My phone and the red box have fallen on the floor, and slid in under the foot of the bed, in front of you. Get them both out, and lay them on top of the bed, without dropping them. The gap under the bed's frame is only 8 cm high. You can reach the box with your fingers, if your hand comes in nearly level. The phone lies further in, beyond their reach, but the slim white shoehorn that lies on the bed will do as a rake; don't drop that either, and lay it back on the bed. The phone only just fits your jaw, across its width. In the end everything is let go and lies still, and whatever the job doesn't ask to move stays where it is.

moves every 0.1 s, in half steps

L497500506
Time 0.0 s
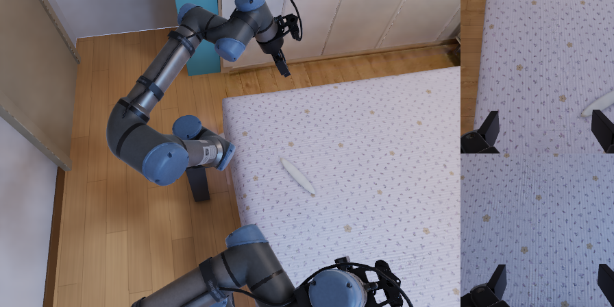C562 R578705264547588508518499402088 L549705444547588506516498401087

L493500525500492500500
L484502557500484500500
L473502588500474500500
L456504614500468500500
L440504633500460500500
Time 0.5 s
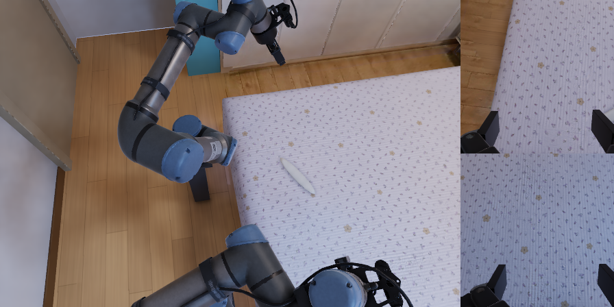C562 R578705264547588508518499402088 L544705458545588512529498404087

L420506647500454500500
L400506654500450500500
L375508658500446500500
L353508656500444500500
L334508646500442500500
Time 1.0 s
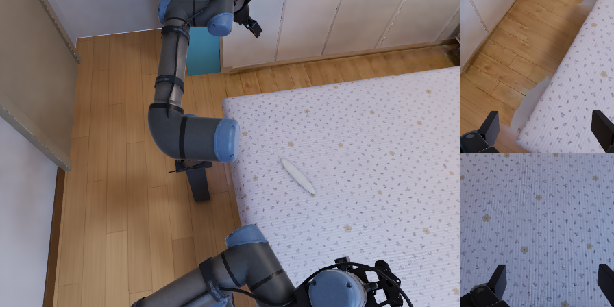C562 R578705264547588508518499402088 L516707496536588531568498427087

L316510630500442500500
L303508612500440500500
L294508591500442500500
L294510569498444500500
L296508547500448500500
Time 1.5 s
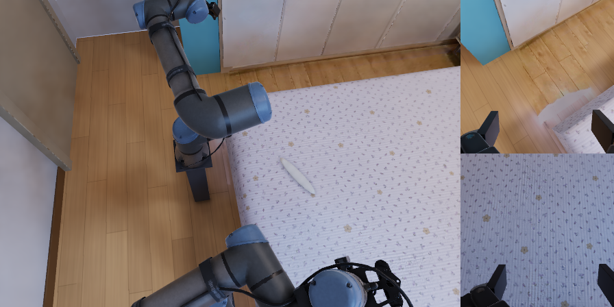C562 R578705264547588508518499402088 L471709518518588543593498464087

L310506529500450500500
L326506510500456500500
L349508498500462500500
L374506493500470500500
L408504493500476500500
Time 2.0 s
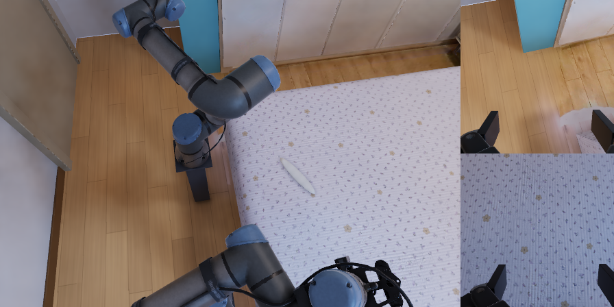C562 R578705264547588508518499402088 L436710520504588547600498495087

L444504494500486500500
L476498498500494500500
L492500499
hold
hold
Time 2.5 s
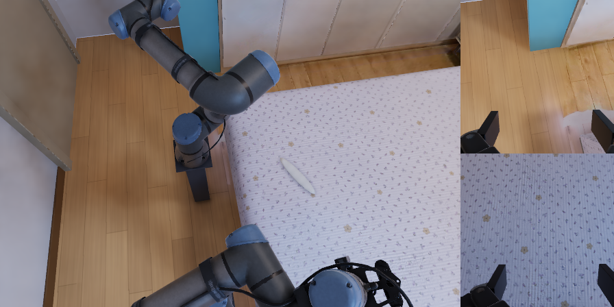C562 R578705264547588508518499402088 L431710519502588547600498499087

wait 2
L492500499500498500500
L470500495500492500500
L437502487500484500500
L402504476500474500500
L373504463500468500500
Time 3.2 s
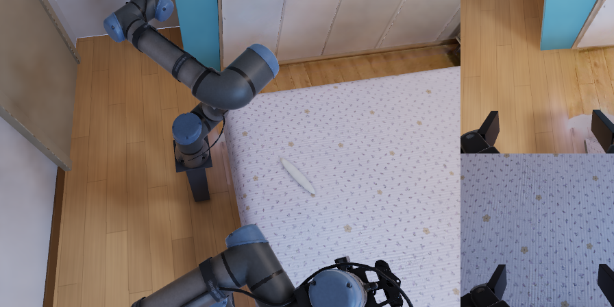C562 R578705264547588508518499402088 L418711516497588547599498511087

L349506444500460500500
L331508424500456500500
L319508401500450502500
L316510378500446500500
L318510353500442500500
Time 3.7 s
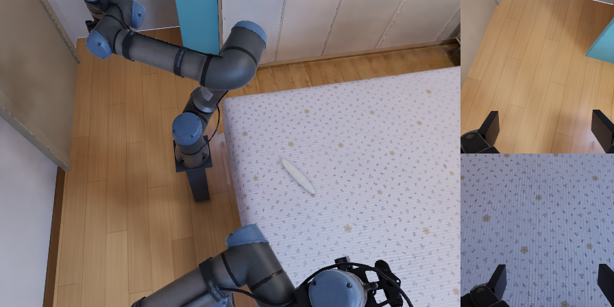C562 R578705264547588508518499402088 L379713495479588542588498547087

L327512329500440500500
L339510308500440500500
L361512293500442500500
L382512283500442500500
L406510281500444502500
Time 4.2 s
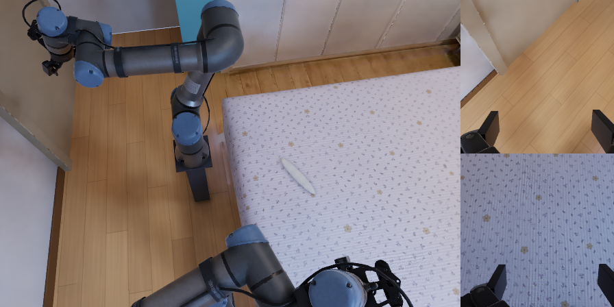C562 R578705264547588508518499402088 L346715450462588528558498582087

L430512284500446500500
L451512292500452500500
L471510312500456500500
L485508336500462500500
L496506365500468500500
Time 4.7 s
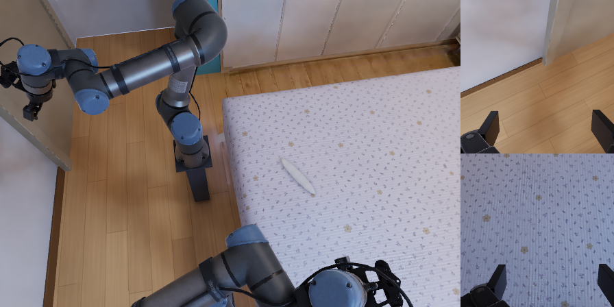C562 R578705264547588508518499402088 L337717406455588513525498597087

L502506400500478500500
L502502438500486500500
L501502474
L501502494
hold
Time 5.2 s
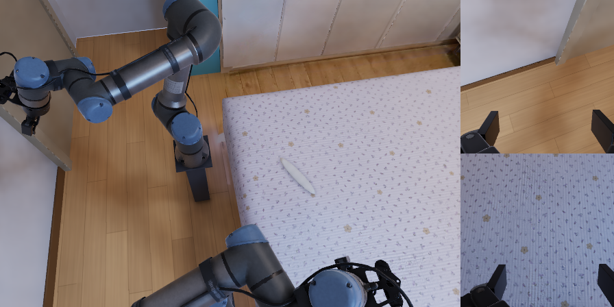C562 R578705264547588508518499402088 L337718396454588510517498599087

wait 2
R502504504
R502516520500500504500
R504534543499500510500
R503554567498498518500
R501572585496498522500
R493588604493498525500
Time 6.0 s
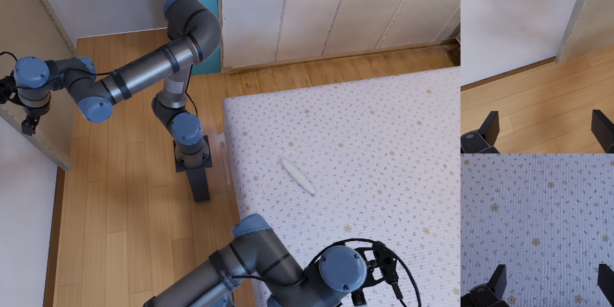C562 R578715277537593507519500402088 L337718396454588510517498599087

R481600621489498527500
R468612631485498531500
R450620638479500530500
R430628635473500527500
R410630631468500521500
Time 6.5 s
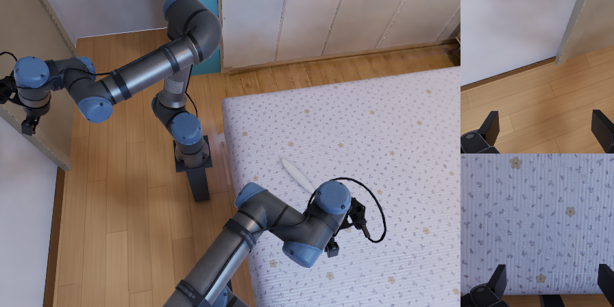C562 R568742307516598493521489403088 L337718396454588510517498599087

R393632620462498516500
R378628606457498510500
R366626587452498501500
R358620566451496491500
R357612545452494481500
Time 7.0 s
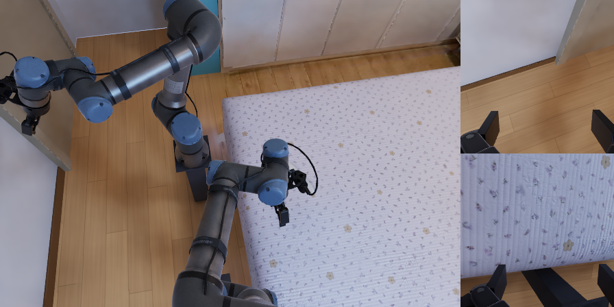C562 R539770328514590459523457413088 L337718396454588510517498599087

R361600524455490471500
R369590507458488463500
R380578490462484456500
R391566481469482451500
R406552472476478445500
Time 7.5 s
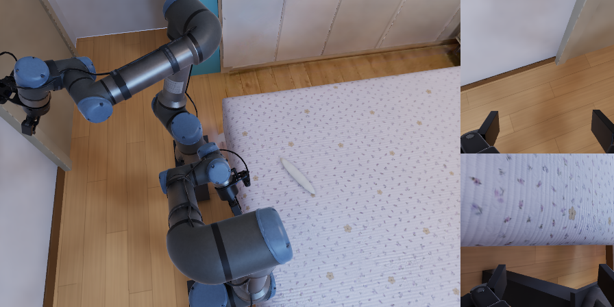C562 R510789328545565439512427432088 L337718396454588510517498599087

R419542467482476444500
R433532465488474442500
R445524466496472445500
R457514471501472450500
R466508474503472454500
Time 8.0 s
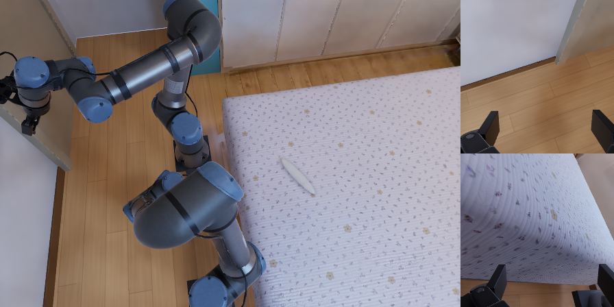C562 R496795321579534449493423437088 L337718396454588510517498599087

R474504479504474458500
R480502484506476464500
R483500488507480473500
R489498491506484481500
R494498495503490488500
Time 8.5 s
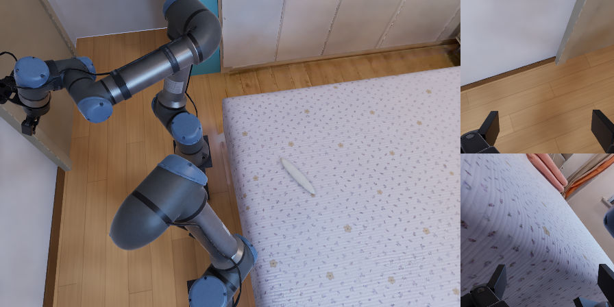C562 R492795318592516464486428432088 L337718396454588510517498599087

R498498498503496494500
hold
hold
hold
hold
R497508506
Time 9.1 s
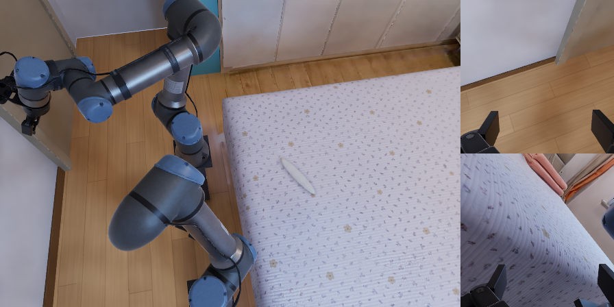C562 R492795318592515465485429431088 L337718396454588510517498599087

R494526519502496502500
R490556543506492505500
R485588565511490509500
R481620585515488510500
R482646601519484510500
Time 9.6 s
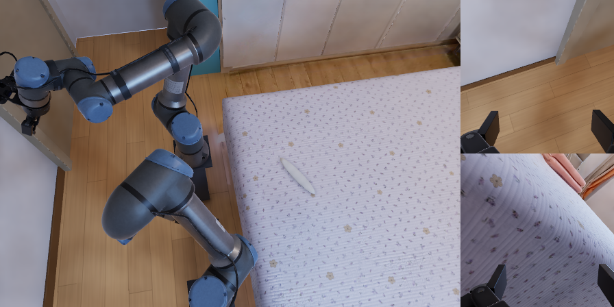C562 R489809328593521471492433427088 L337718396454588510517498599087

R484670613521482510500
R494690618525480511500
R504706619527480511500
R516716616529480509500
R529720610531480509500
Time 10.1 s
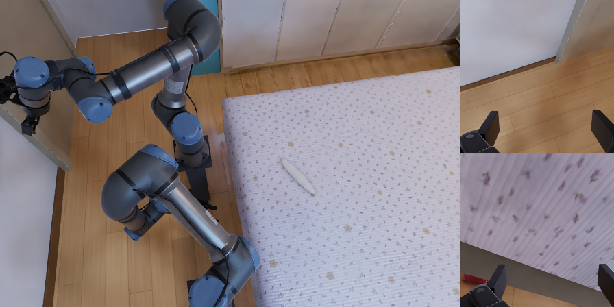C562 R488858357594534494512451414088 L337718396454588510517498599087

R542720597535480508500
R556712580536480506500
R568700561536482504500
R580682542536482504500
R584662523536484502500
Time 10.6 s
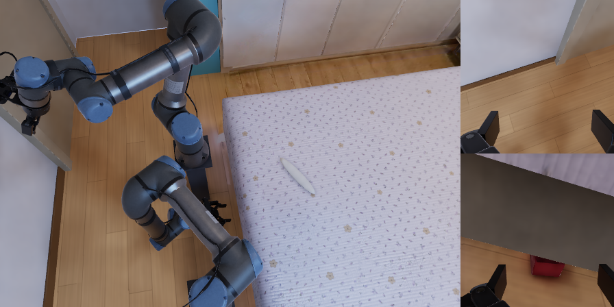C562 R502904373592536518527478406088 L337718396454588510517498599087

R586638505532486499500
R583614491528490499500
R578590482524492498500
R567568479522494500500
R550548481516494500500
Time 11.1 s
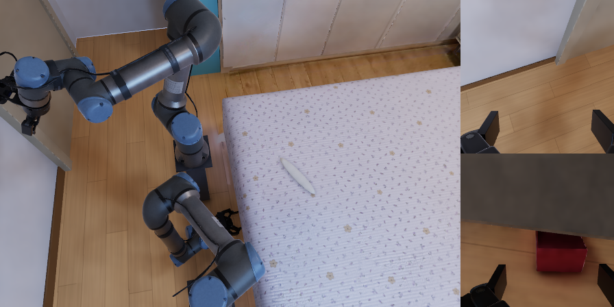C562 R519927371590530532534497406088 L337718396454588510517498599087

R532528485510496499500
R515510493
R504502498
hold
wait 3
R512504501
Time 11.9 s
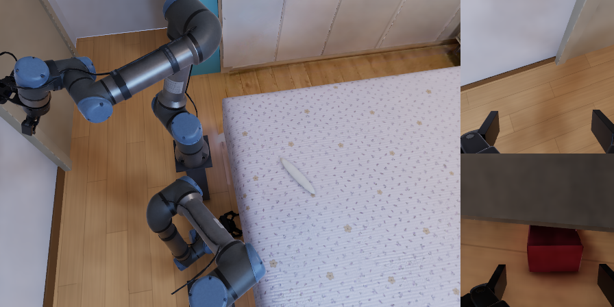C562 R522929370589529534536500407088 L337718396454588510517498599087

R520508502
R526512503
R520508502
R520506502
R518504504
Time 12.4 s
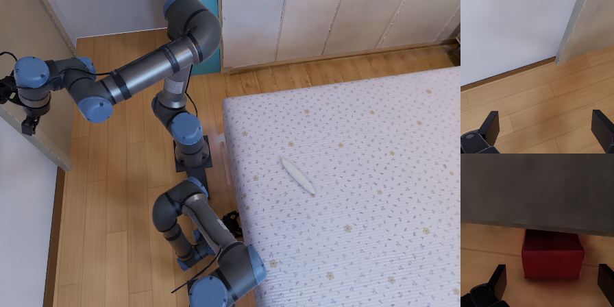C562 R527931370589529534536500407088 L337718396454588510517498599087

R518506504
R516504506
R512504503
R510502503
R510502503
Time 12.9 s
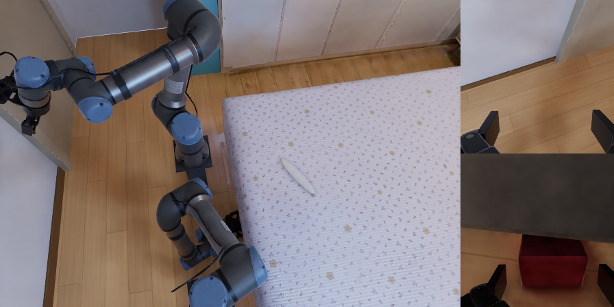C562 R530932371589529534536500407088 L337718396454588510517498599087

R512500503
R512502503
R510502503
R510502503
R508500503
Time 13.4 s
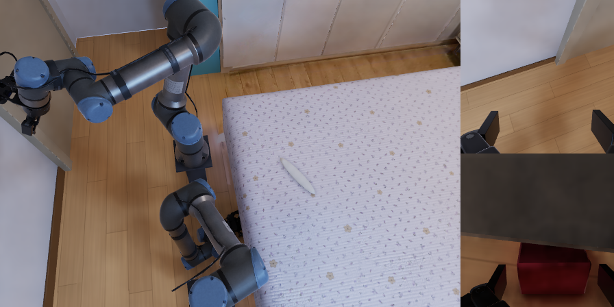C562 R532932372589529534536500407088 L337718396454588510517498599087

R506500503
R506500503
R506502503
R506502501
R504502500
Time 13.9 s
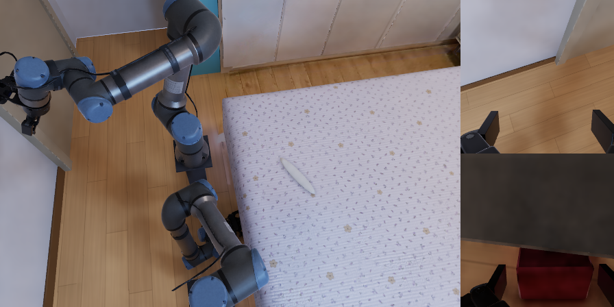C562 R533932373589529534536500407088 L337718396454588510517498599087

R506500501
R506500503
R506500503
R506500503
R506500501
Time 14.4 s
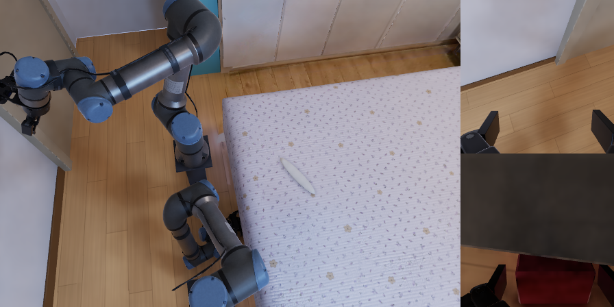C562 R535932373589529534536500407088 L337718396454588510517498599087

R506502501
R504502502
R504502502
R502500500500500500460
R502500498500500500460
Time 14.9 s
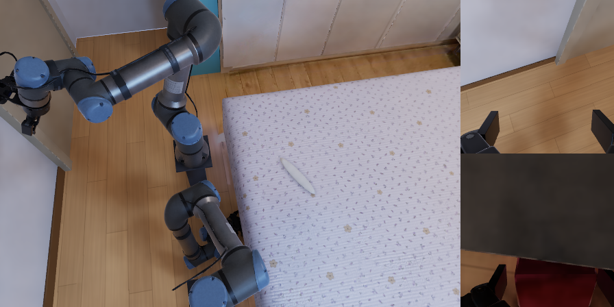C562 R535933373589529534536500407080 L337718396454588510517498599087

R500500500500500500460
R500500500500500500460
R500500500500500500460
R500500500500500500460
R500500500500500500460
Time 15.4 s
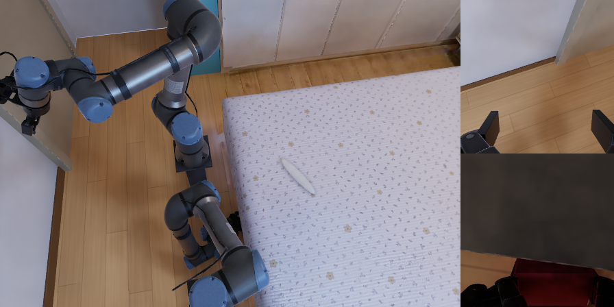C562 R535932373589529534536500407058 L337718396454588510517498599087

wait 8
R492498495
R485498492
R479498492
R478496498
R484496498
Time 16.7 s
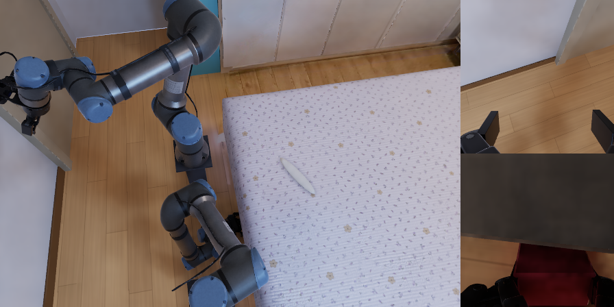C562 R532932372590529534536500407058 L337718396454588510517498599087

R486494499
R488494499
R486492499
R488494499
R488494499
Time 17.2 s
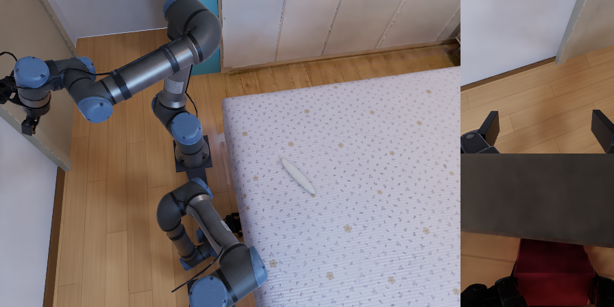C562 R530931371590529534536500407058 L337718396454588510517498599087

R490494501
R490494501
R486488499
R480480496
R482480496
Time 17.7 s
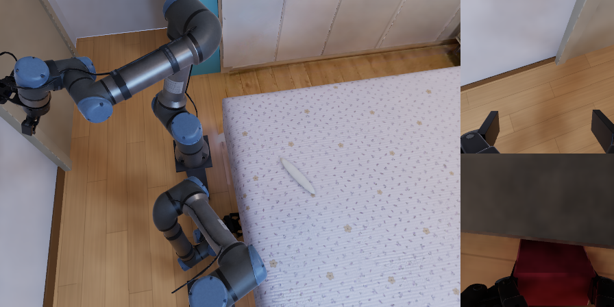C562 R527929370590529534536500407058 L337718396454588510517498599087

R490488501
R496498502
hold
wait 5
R473498509500500504490
R407494523499498512490
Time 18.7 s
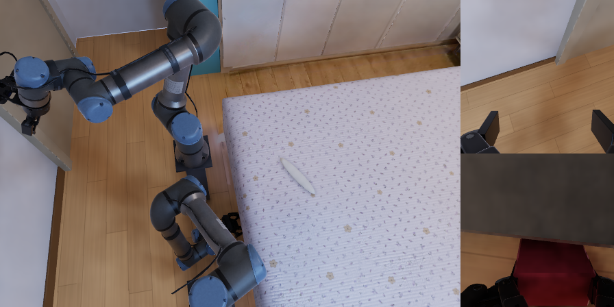C562 R523928371589530534536500407058 L337718396454588510517498599087

R322482528496496520490
R260466511496494522490
R247450478494498519490
R280444453497500514490
R354456453497502508490
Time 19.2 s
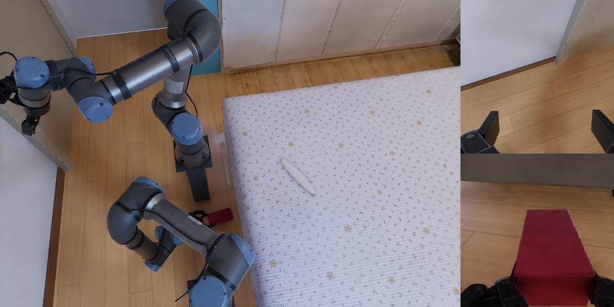C562 R474919368583544534537502407058 L337718396454588510517498599087

R434478473
R487494493
hold
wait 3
R500490502
R492464503498498496490
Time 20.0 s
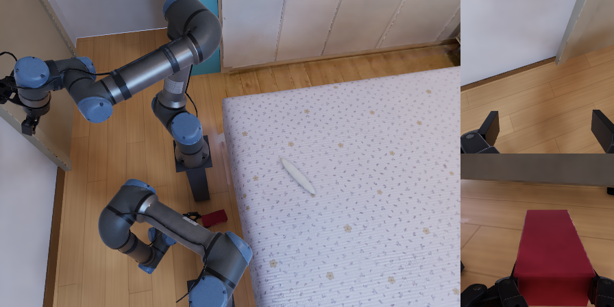C562 R469916366583544534537502407058 L337718396454588510517498599087

R483424506497494492490
R477380508495490485490
R477344508496488481490
R479312506494488477490
R484288500495486473490
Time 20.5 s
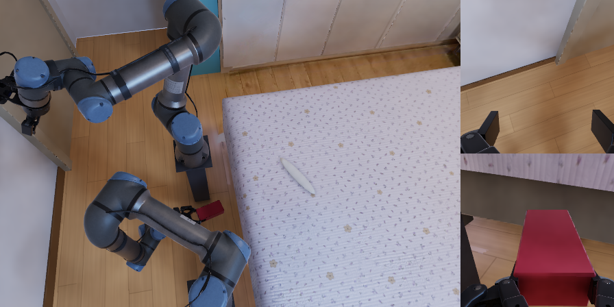C562 R465884368586534539544493410058 L337718396454588510517498599087

R497270494493484471490
R510262485493480471490
R526260481493480471490
R541266476493480471490
R555278472493480469490
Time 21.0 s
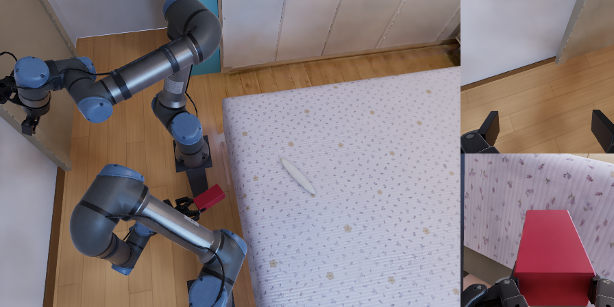C562 R470830364585516551553476419058 L337718396454588510517498599087

R565298471493480471490
R571322471495480473490
R573350473494482477490
R569378475496484479490
R560406480496488483490
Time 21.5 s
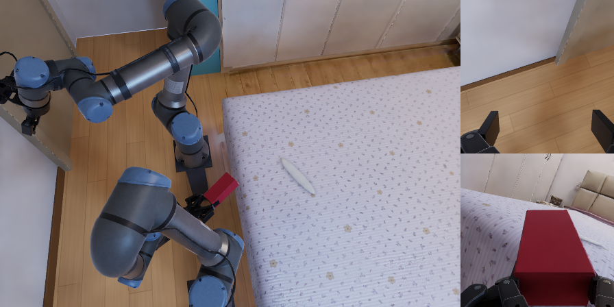C562 R486794358578503562558462428058 L337718396454588510517498599087

R546432487497492488490
R529460493499494492490
R510484497
R502496498
hold
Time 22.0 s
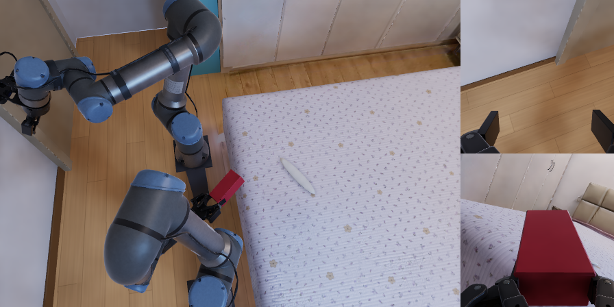C562 R491787356576499565559459430058 L337718396454588510517498599087

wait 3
R506502501500504502490
R522510504501512508490
R546518507502524516490
R569524511506536523490
R589526513509544527490
R603526515515550530490
